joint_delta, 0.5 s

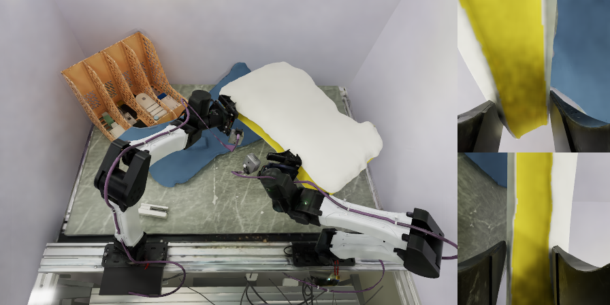R joints 61 60 34 -4 60 -52, 257 -173 223, 97 -5 -24, 22 -22 95, 51. L joints -29 106 72 13 25 99, 462 -7 218, 52 -80 -31, -20 25 -95, 50. Camera -182 40 963, 52 -3 -85, -1 -100 4

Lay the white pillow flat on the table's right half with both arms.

R492747661223631853463 L485705721452563541458
